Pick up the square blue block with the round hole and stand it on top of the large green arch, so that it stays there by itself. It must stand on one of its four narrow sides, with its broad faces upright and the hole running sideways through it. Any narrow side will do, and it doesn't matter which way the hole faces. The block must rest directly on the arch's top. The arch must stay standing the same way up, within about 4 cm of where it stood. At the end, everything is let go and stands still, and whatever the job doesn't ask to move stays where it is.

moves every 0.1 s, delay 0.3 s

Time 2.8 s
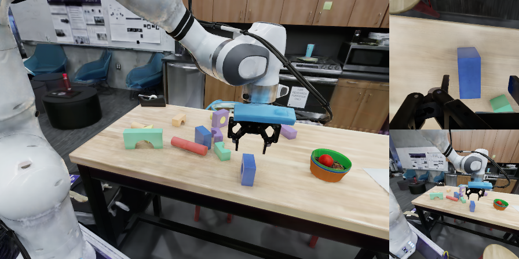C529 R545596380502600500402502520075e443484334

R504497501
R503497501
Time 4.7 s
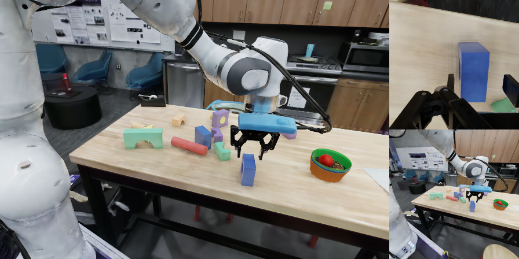C529 R546605385499600499401499514064e449487341

R499513503
R499512503
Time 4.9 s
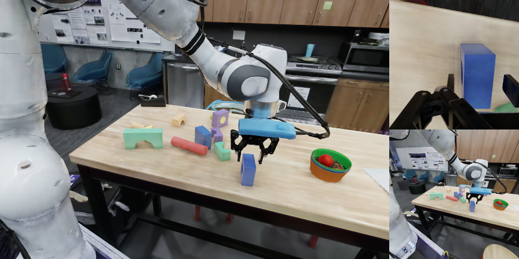C529 R547609385498600499401499514064e451488343

R498512503
R498510503
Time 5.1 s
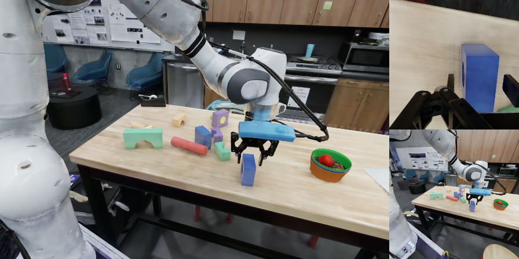C529 R547610385499600499401499514064e452489344

R498509502
R498508502
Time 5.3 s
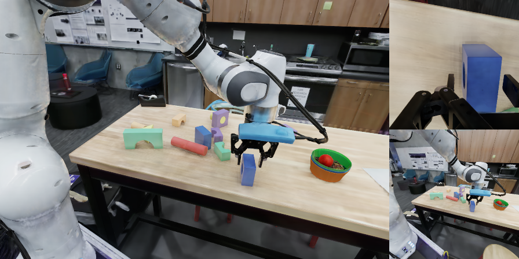C529 R547612385499600499401499514064e452489345

R498506502502499498460
R498504502502499498460
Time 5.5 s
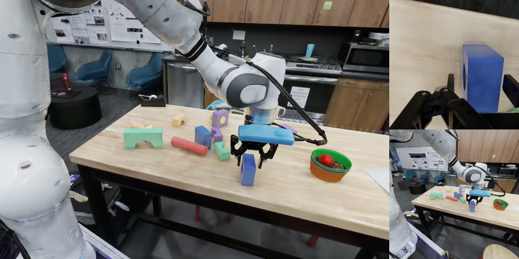C529 R547613385499600499401499514064e453490345

R498503502501499498460
R498503501501499498460
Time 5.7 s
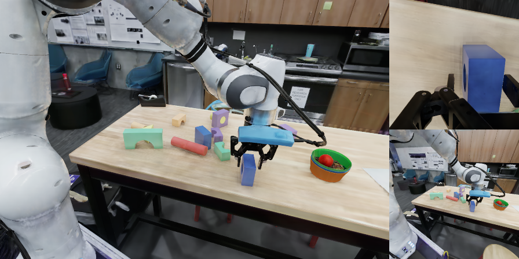C529 R547614385499600499401499514062e453490346

R498503501501500498460
R497502501501500498466
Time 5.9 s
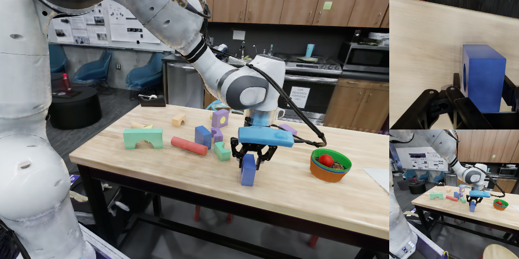C529 R547614385498600499401499514047e453490346

R497501500501500499466
R497501500501500499466
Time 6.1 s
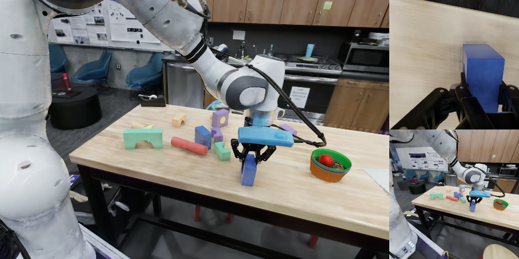C529 R547614386499600499401499513034e453490346

R497501500
R497501500
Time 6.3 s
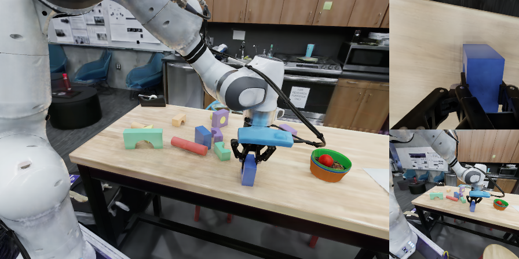C529 R547615386500600500401500513034e453490346

R497501500
R497501500
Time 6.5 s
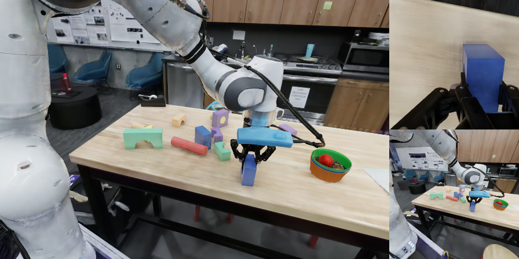C529 R547615386501600500401500513034e453490345

R498501500
R498501500
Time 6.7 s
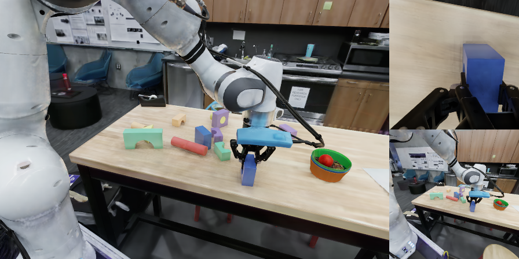C529 R547615386501600501401501513034e453489345

R498501500
R498501499
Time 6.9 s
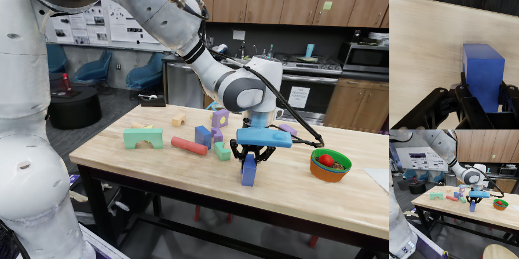C529 R547615386501600501401501513034e453489345

R498501499
R498501499
R498501499
R498501499
R498501499
R498501499
R498501499
R498501499
R498501499
R498485499
R498468499
R499445499
R504424500
R498416506500509498490
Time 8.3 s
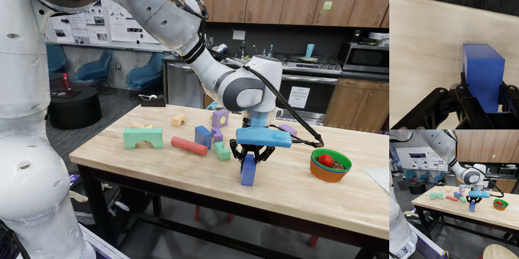C529 R546614386500600500401500513034e452489344

R489416511500517497490
R477436516499520497465
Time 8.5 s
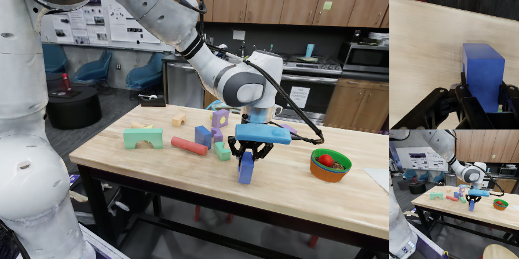C529 R544610386498600500401498512034e450488342

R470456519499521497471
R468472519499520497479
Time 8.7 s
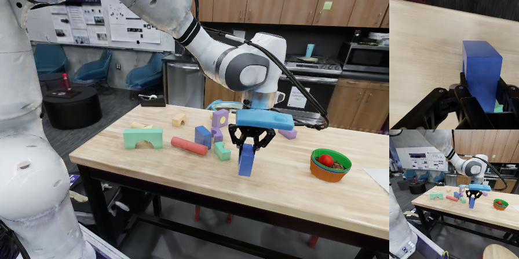C529 R543599386497600500401497516033e446486338

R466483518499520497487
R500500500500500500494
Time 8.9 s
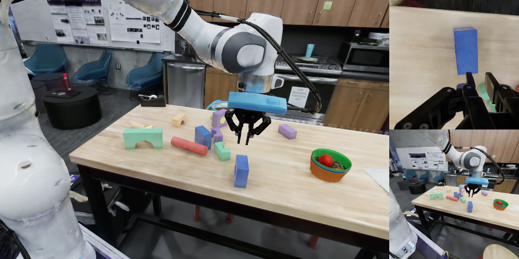C529 R539590389497600501403497525017e442484335

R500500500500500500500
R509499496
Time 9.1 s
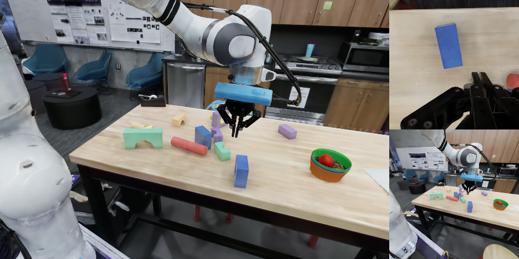C529 R533587393497600500406498535003e438483332

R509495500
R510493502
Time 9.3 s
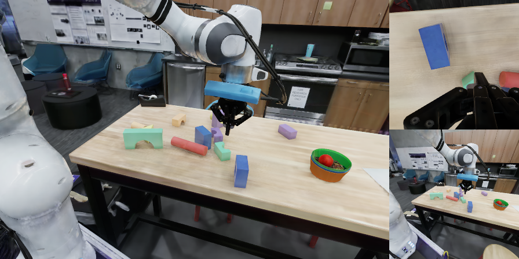C529 R529588394497600500407497536000e437483331

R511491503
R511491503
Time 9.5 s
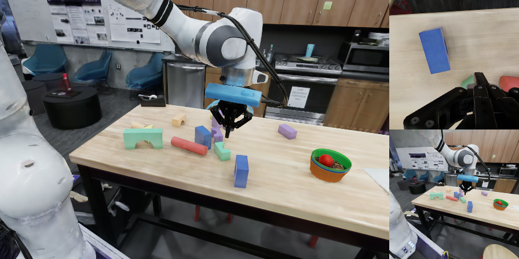C529 R528589393496600499407496536000e437483331

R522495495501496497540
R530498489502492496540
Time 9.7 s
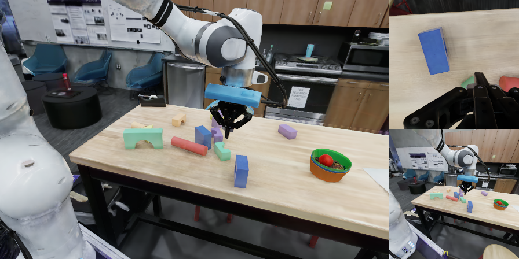C529 R528589393496600499407496536000e437483331

R532500487501491496540
R531504487501491496540
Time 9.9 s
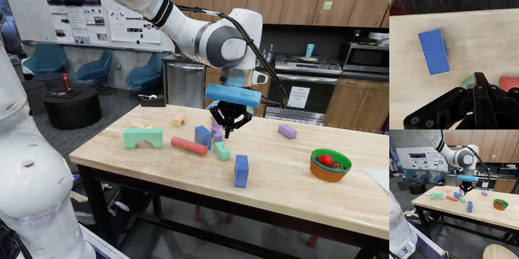C529 R529589393496600499407496536002e437483331

R529506489500491496540
R527507491500491497540
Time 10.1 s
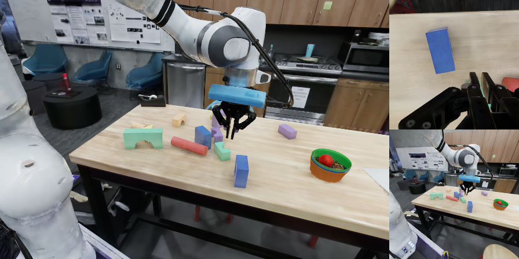C529 R531589391497600500405497532016e438483331

R524506493500492497534
R523504495500493497525
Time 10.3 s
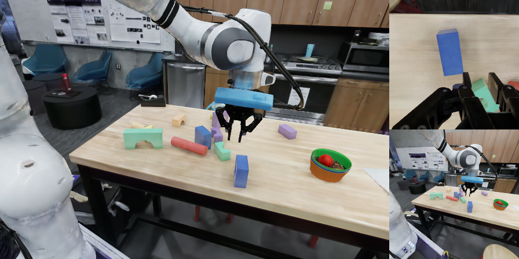C529 R534590389498600501404498528033e438483331

R521503496501494497517
R520502496501495497508
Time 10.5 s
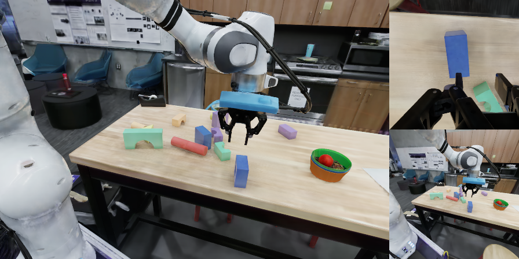C529 R536591387499600500403499524051e439483332

R519501496501495497500
R519501496501495498500
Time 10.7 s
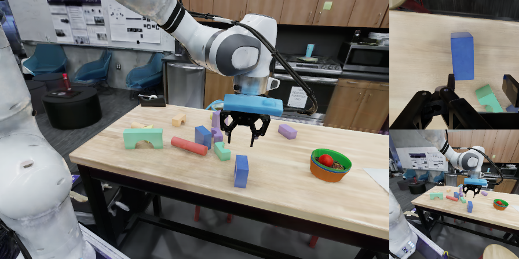C529 R538592386499600500402499521067e440483333

R517501498501497498500
R515500500
